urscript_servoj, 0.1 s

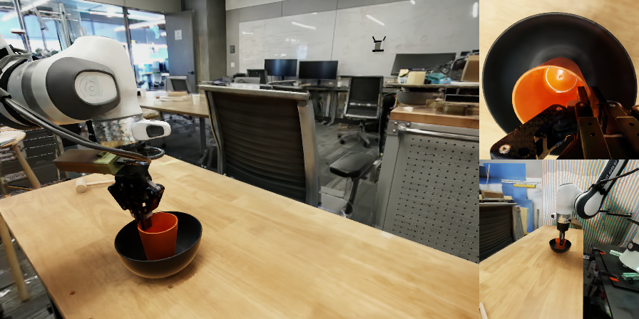R joints -4 10 6 -145 -19 155 5, 467 10 85, 3 -14 -99, -26 96 -14, 6. Camera 229 -445 389, 72 60 -33, 64 -77 0
servoj([-0.0625, 0.1679, 0.1042, -2.5233, -0.3389, 2.7029, 0.0827])
rq_move(237)

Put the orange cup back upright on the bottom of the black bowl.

servoj([-0.0554, 0.1785, 0.0953, -2.5223, -0.3451, 2.7194, 0.0942])
rq_move(255)
